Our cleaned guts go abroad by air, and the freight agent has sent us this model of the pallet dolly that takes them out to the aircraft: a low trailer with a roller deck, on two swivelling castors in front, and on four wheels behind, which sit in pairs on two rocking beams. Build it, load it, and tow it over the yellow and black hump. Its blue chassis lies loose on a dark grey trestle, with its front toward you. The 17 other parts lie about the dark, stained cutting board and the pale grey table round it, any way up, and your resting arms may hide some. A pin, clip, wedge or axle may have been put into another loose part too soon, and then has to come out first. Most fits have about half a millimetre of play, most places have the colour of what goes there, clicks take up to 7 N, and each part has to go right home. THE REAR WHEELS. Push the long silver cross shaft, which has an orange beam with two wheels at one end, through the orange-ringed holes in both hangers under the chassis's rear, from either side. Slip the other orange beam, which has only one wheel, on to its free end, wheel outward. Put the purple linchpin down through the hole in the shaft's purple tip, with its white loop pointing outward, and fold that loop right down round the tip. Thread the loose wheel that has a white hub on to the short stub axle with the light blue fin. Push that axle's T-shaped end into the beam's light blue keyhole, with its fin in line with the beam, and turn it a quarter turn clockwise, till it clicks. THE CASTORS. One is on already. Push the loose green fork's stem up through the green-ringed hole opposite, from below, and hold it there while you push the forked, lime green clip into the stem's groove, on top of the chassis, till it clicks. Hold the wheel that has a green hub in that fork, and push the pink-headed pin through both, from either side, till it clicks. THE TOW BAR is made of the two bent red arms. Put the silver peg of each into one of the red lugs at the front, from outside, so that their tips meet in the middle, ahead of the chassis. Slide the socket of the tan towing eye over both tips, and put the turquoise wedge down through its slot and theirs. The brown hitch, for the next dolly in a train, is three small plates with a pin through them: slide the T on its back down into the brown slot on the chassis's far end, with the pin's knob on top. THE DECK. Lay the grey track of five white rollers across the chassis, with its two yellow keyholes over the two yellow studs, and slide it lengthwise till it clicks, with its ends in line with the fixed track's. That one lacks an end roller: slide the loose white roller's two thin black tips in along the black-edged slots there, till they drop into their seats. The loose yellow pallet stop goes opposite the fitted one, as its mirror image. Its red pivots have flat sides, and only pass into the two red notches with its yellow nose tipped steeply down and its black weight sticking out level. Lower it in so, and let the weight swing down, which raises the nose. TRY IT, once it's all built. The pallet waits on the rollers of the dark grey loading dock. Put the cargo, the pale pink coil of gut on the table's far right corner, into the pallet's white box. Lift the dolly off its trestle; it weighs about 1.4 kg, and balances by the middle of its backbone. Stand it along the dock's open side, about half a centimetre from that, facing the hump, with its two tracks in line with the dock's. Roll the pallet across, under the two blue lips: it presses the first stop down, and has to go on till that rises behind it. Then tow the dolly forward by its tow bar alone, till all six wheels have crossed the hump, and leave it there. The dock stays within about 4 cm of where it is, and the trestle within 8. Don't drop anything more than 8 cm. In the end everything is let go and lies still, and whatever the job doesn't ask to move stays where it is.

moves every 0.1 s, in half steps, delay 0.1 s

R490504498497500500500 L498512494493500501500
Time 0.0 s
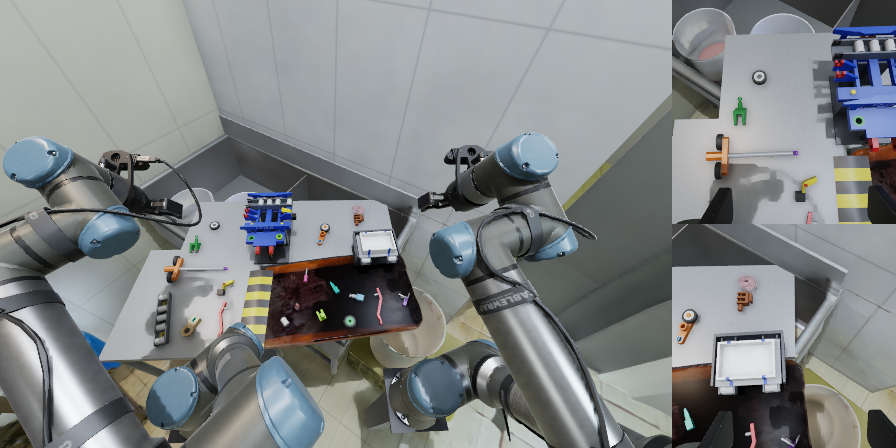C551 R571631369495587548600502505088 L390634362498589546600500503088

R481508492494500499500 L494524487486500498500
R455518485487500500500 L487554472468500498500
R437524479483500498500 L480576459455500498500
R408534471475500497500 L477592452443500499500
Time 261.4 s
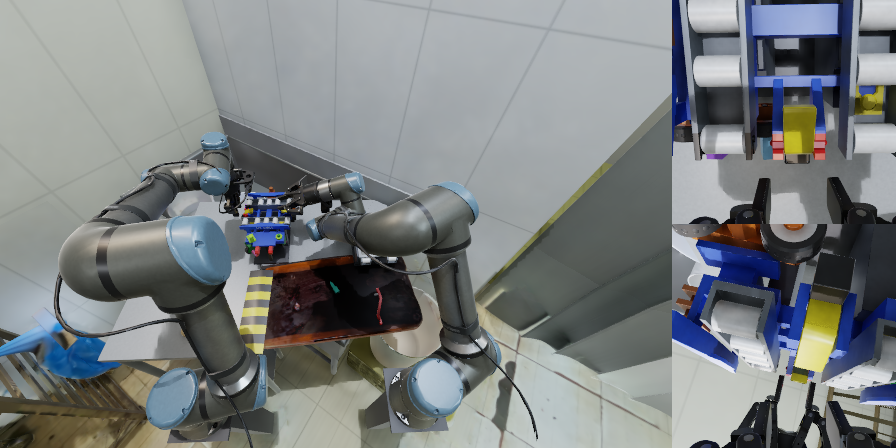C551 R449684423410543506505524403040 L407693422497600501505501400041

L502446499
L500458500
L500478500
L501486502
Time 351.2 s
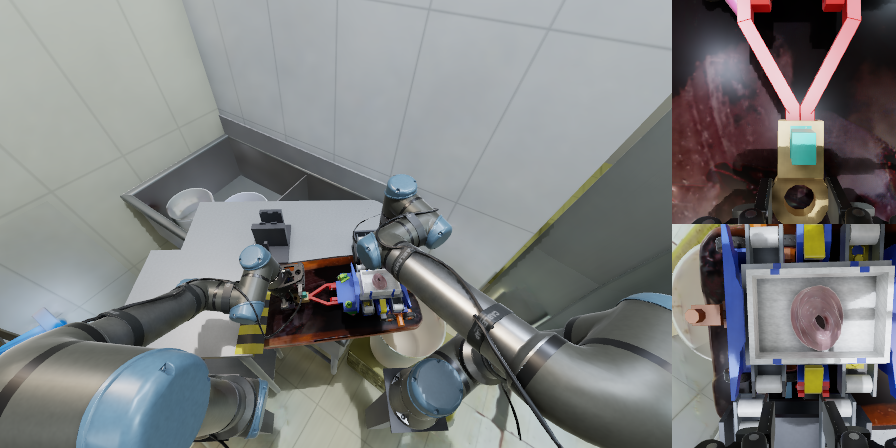C551 R545691371502600499400502491035 L467728347527596505512501401038

L470498491500498500490
L465500492
L463500492
L455500492
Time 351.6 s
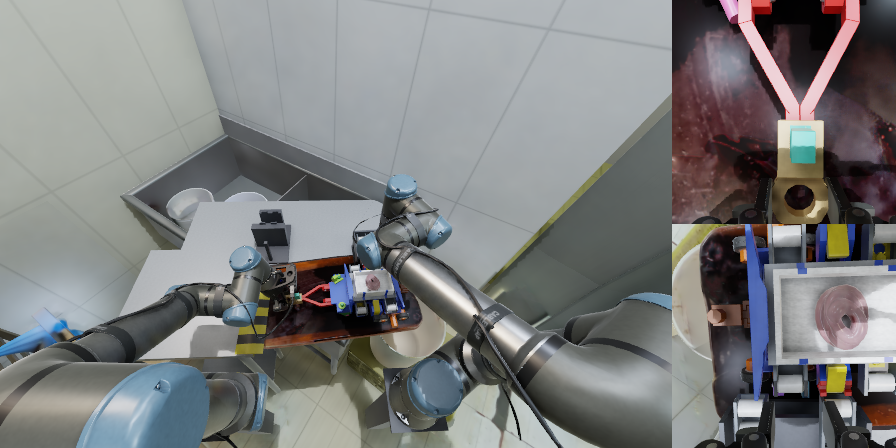C551 R545691371502600499400502491035 L460727345527596505513501401038

L448500490
L443500492
L441500494
L442500495
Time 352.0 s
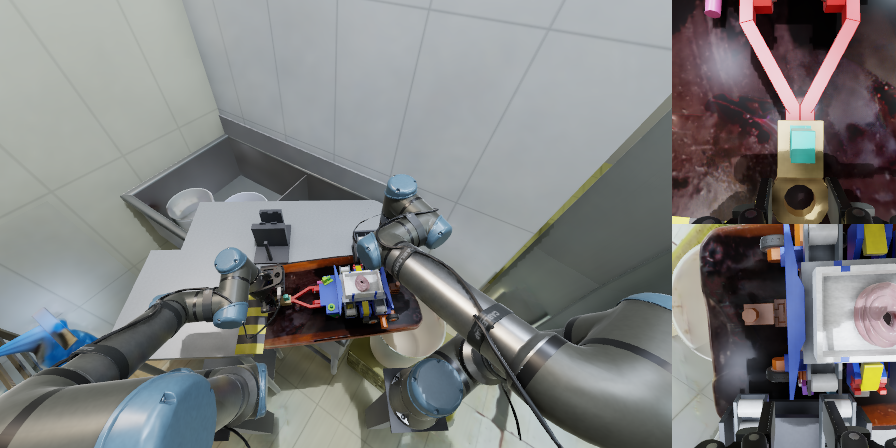C551 R545691371502600499400502491035 L450727344527596505513501401038

L441502496
L442502498
L442500498
L442500498500502500490
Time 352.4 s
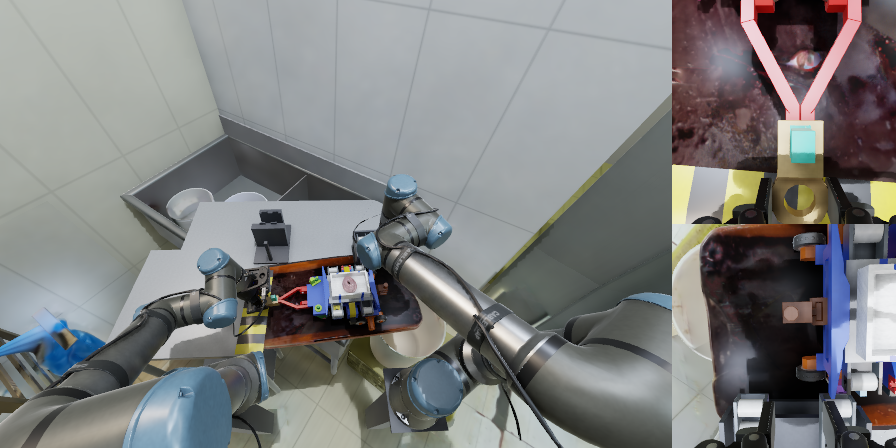C551 R545691371502600499400502491035 L440727344527596505513501401038

L440500499
L440500499
L440500499500502500490
L442500501
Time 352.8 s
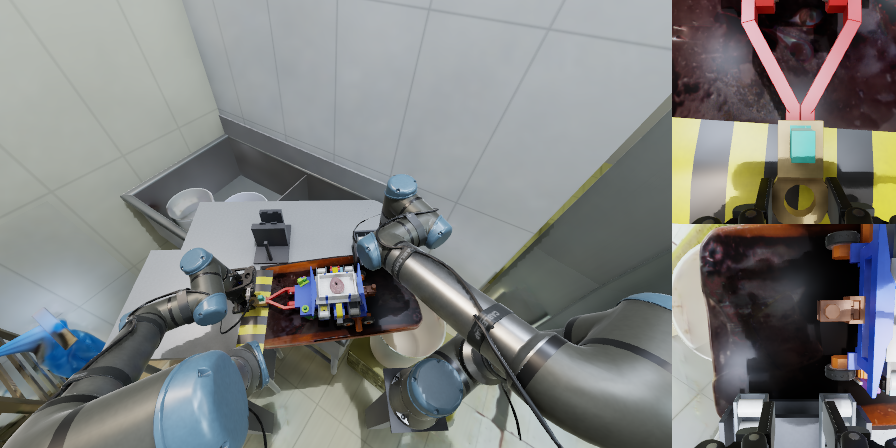C551 R545691371502600499400502491035 L430727343527596505512501401038

L440500502
L440500502500502500490
L439500500
L440500502500504500490
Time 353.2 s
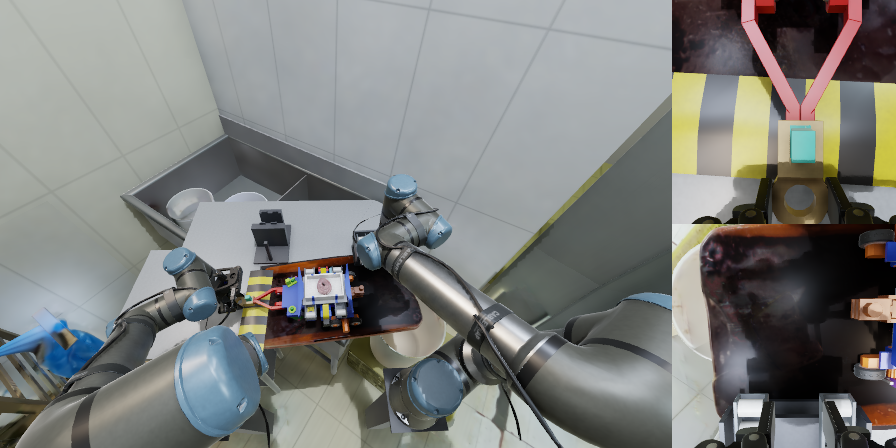C551 R545691371502600499400502491035 L419727343527596504511501401038

L440498502
L440500502
L442500501
L462500500
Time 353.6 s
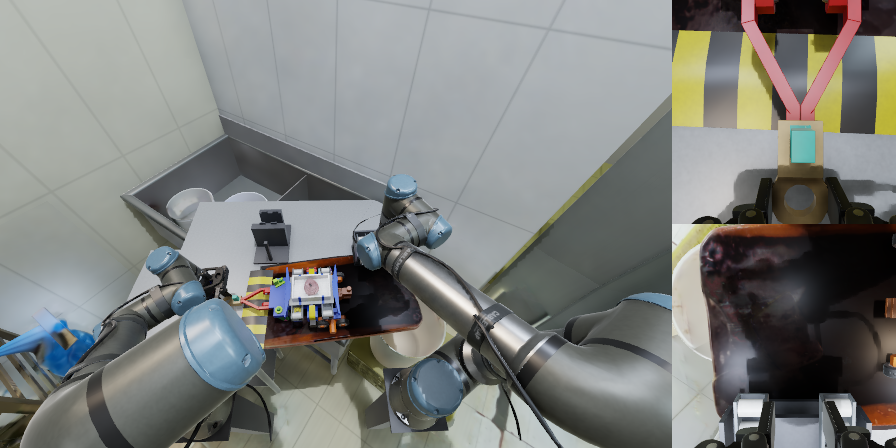C551 R545691371502600499400502491035 L408727343527596504509501400038

L483498501
hold
hold
hold
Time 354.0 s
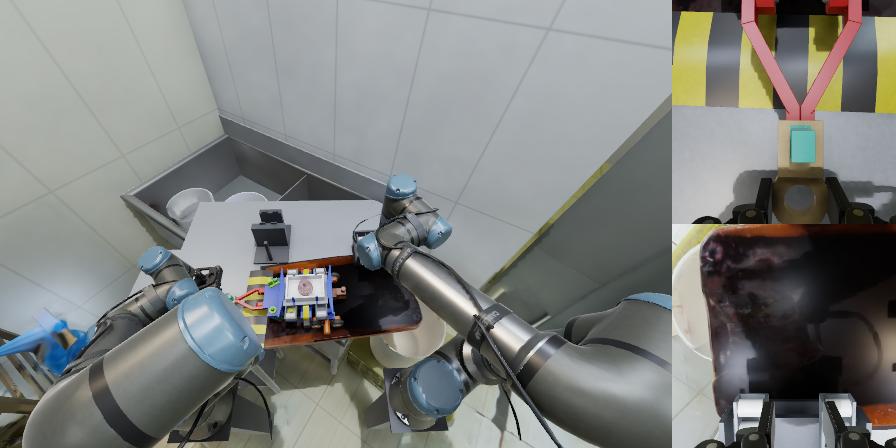C551 R545691371502600499400502491035 L404727343527596504509501400038

L478500502500502500490
L457500501
L440500502
L442500501
L442500501500502500490
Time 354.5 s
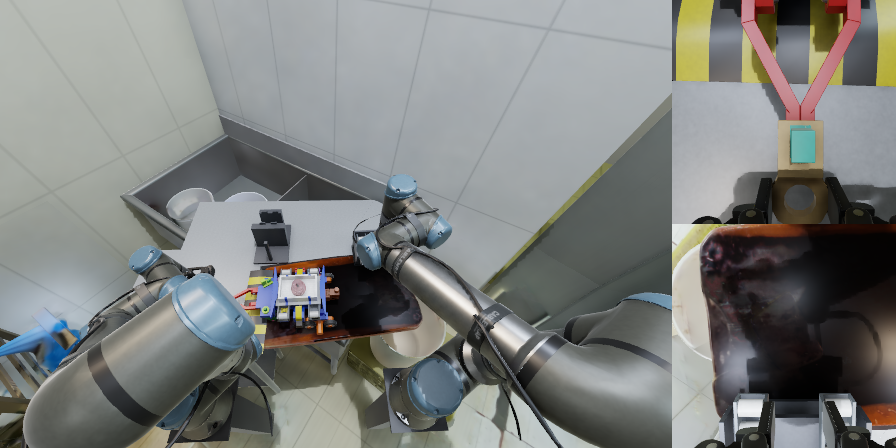C551 R545691371502600499400502491035 L397727344527596504509501400038

L440500499
L439500500
L439500500
L439502500498502501490
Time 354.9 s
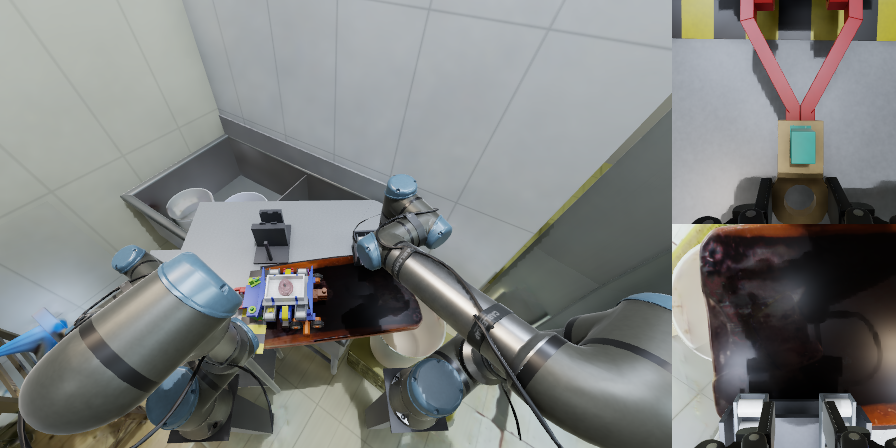C551 R545691371502600499400502491035 L385727344527596504508502400038

L440502499
L440502499
L440500499
L440500502500502500490
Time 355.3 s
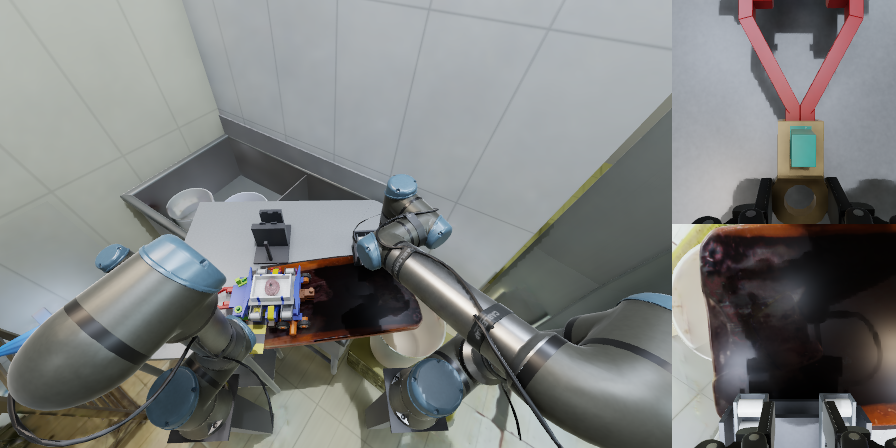C551 R545691371502600499400502491035 L375727344527596503507501400038

L442502501
L442502501
L440500499
L440500502499502498490
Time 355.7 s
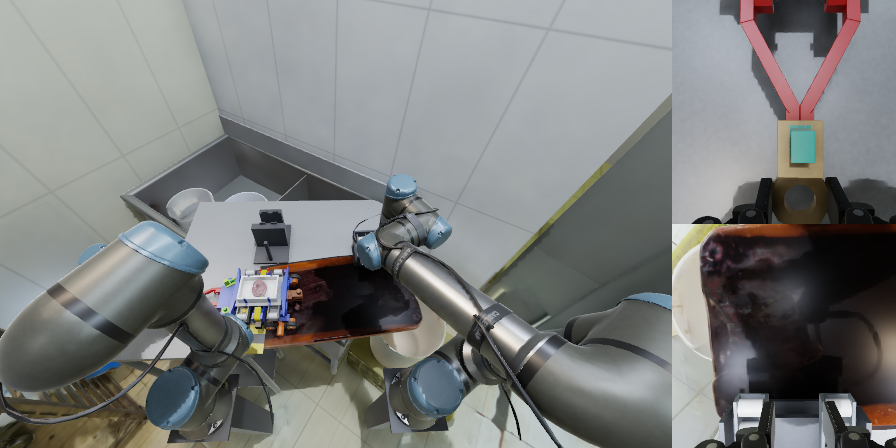C551 R545691371502600499400502491035 L364727344527596503506501400038

L439500500
L442502501
L440500499
L442500501
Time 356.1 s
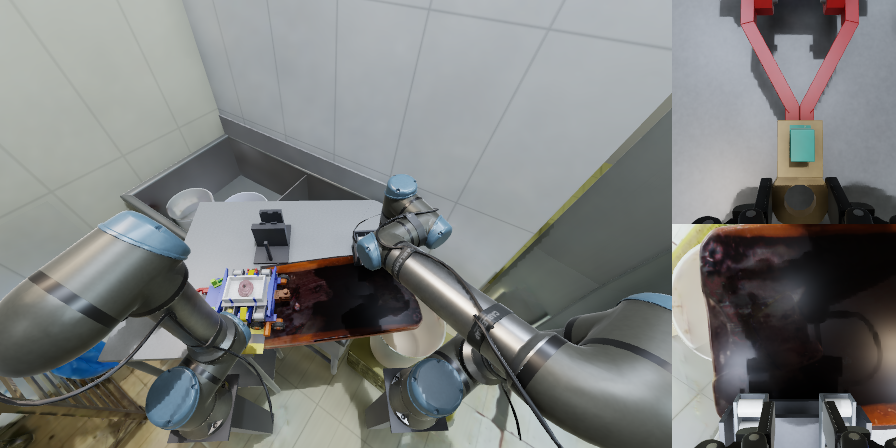C551 R545691371502600499400502491035 L353727344527596502505501400038

L439500500
L442502501500502500490
L439500500
L442500501
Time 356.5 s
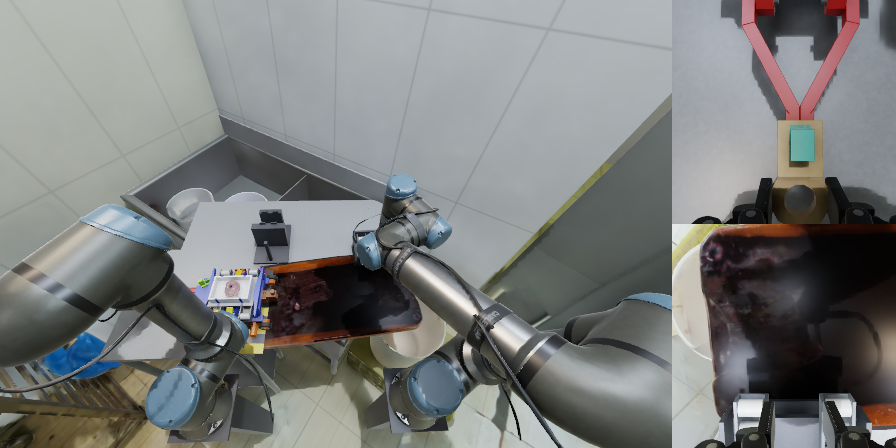C551 R545691371502600499400502491035 L342727345527596502505501400038

L439500500
L442502501
L440502499
L442502501
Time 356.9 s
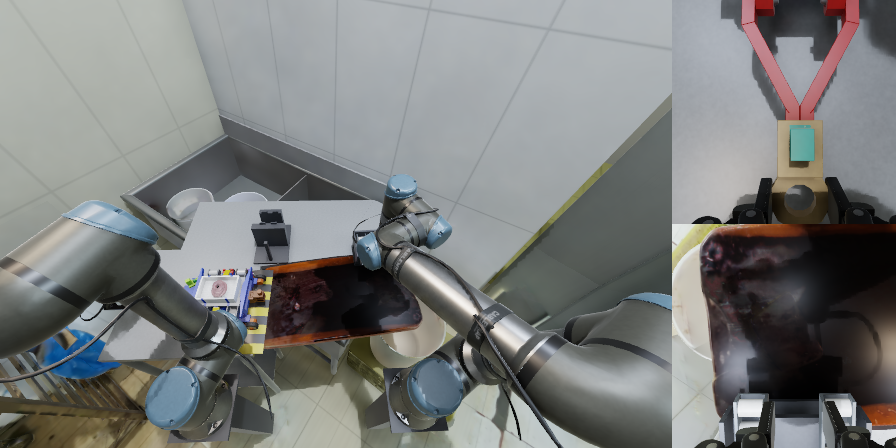C551 R545691371502600499400502491035 L331727345527596502504501400038

L440500499
L444500501500502500490
L446502500
L457504501
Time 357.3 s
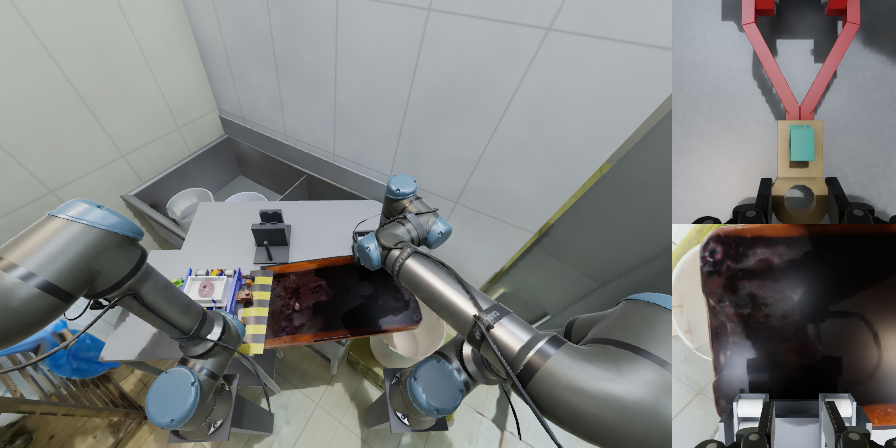C551 R545691371502600499400502491035 L320727345527596502504501400038

L463506499
L469506499
L467508501
L472506500
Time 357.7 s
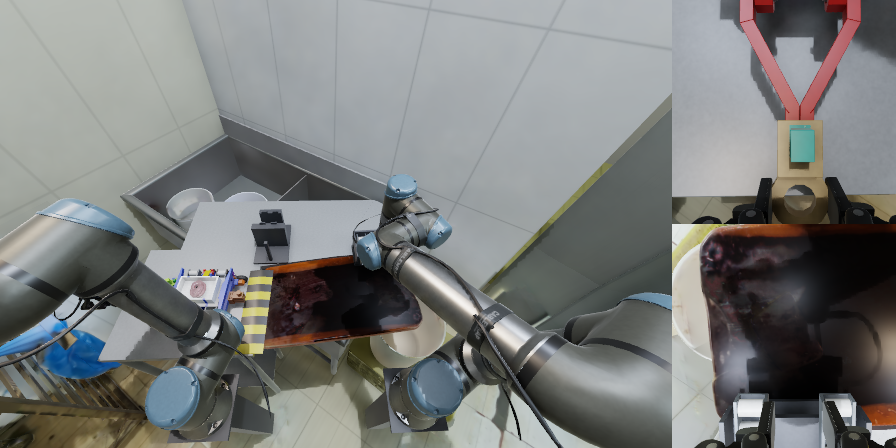C551 R545691371502600499400502491035 L314728345527596502504501400038

L476506499
L486504498
L493502501
hold
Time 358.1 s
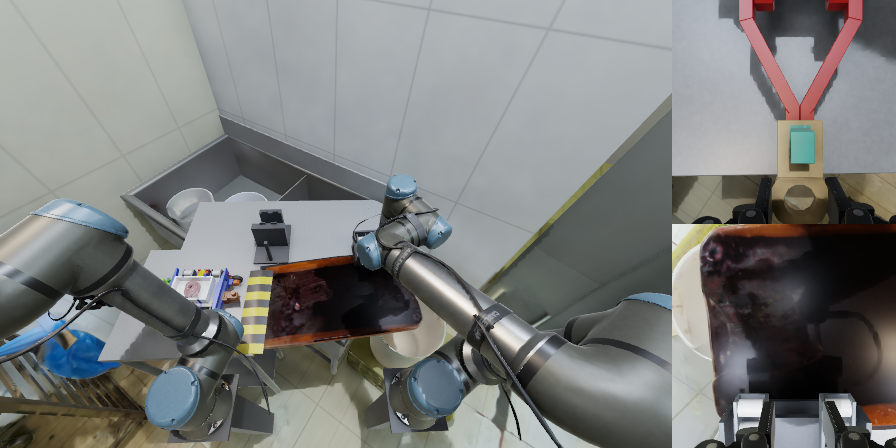C551 R545691371502600499400502491035 L310729345527596502504501400038

hold
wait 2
L500500500
L499500498500502500522
L499500498500502500522
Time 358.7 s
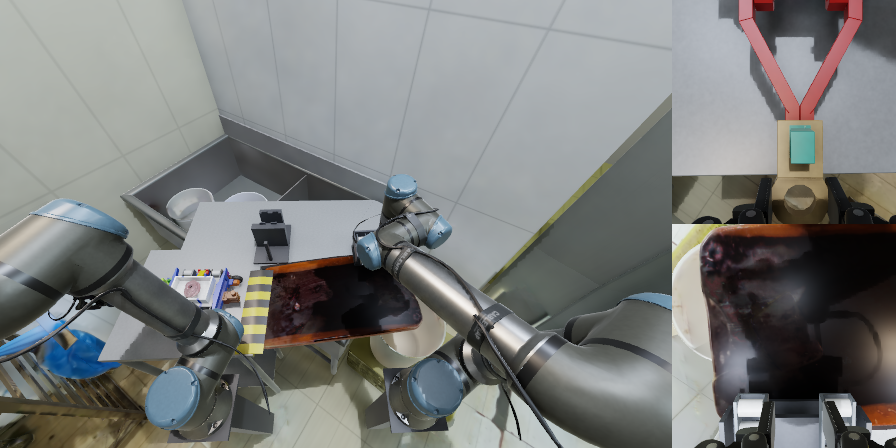C551 R545691371502600499400502491035 L310729345527596502503501400038

L499500498500500500522
L500500500500500500515
L497488500
L494478499
